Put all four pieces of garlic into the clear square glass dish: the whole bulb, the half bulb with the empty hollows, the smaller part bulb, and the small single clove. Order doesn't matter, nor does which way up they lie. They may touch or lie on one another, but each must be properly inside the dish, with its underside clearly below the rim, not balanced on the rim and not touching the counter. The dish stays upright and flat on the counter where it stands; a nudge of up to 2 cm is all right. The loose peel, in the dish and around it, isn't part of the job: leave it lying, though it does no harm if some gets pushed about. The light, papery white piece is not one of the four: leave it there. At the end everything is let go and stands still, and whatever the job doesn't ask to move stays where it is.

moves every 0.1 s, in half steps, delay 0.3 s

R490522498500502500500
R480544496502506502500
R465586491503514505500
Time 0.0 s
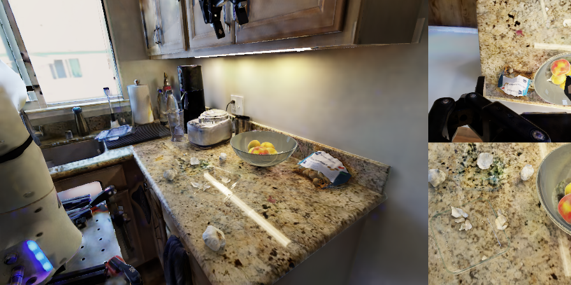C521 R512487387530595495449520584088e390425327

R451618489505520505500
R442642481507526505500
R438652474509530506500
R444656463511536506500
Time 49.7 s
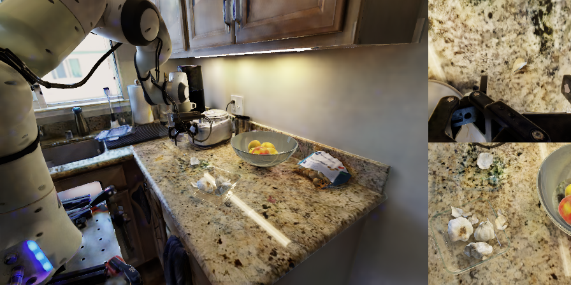C521 R458600497500600499404500471081e441471399

R494514501504576499483
R496516501504578499493
R496528499504562499500
R496542497504548499500
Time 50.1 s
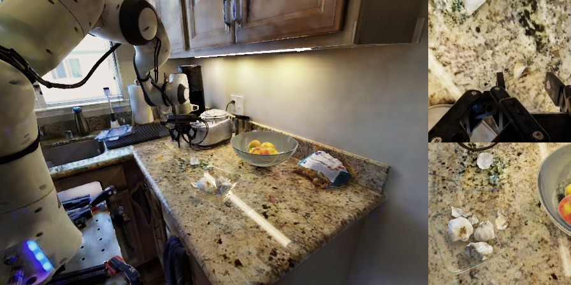C521 R458602496500600498400500501046e440472400

R496550497504528501500
R496554497504516501500
R498544500504508501500
R499534504504506501500
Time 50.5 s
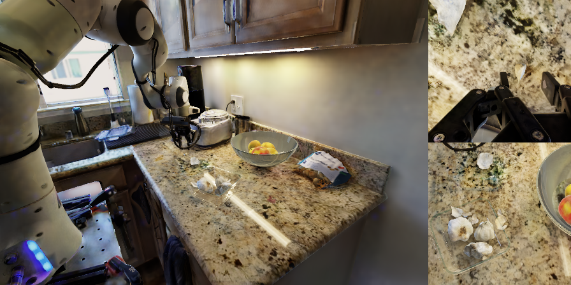C521 R458606496501600498405501530043e437473402

R501520508
R500510510
R500506510
R501504508
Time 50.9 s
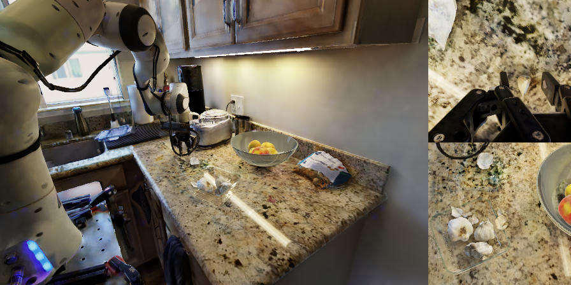C521 R457612495500600498406501534043e438476403

R501504506
R499504504
R500504502
hold
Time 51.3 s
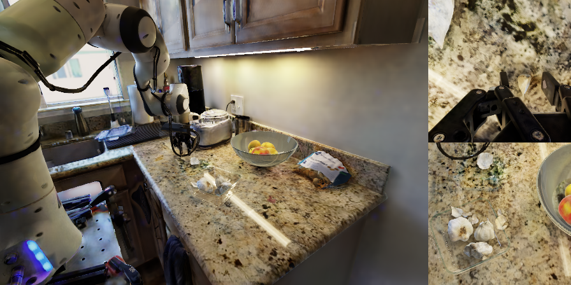C521 R457612496500600499406501535043e438477403

hold
hold
hold
hold
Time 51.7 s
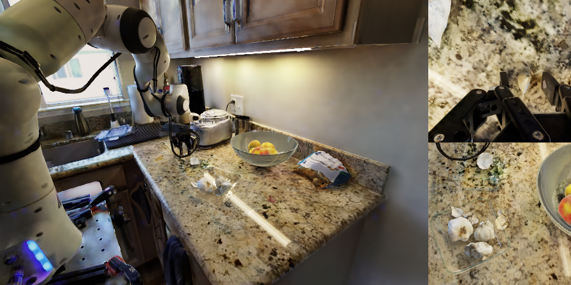C521 R457613496500600500407500536043e438477403

R498498498500500500460
R498498498500500500460
R498498498500500500461
R498498498500500500471
R498498498500500500480
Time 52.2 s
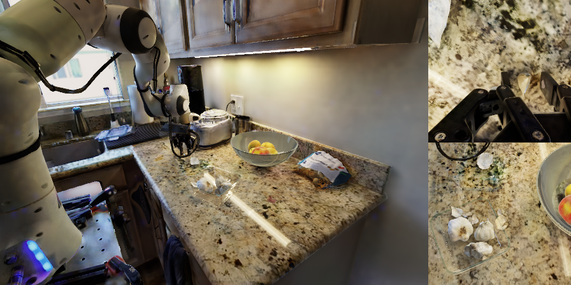C521 R457613496500600500407500536035e438477403

R498498498500500500487
R498498498500500500487
R500498498500500500487
hold
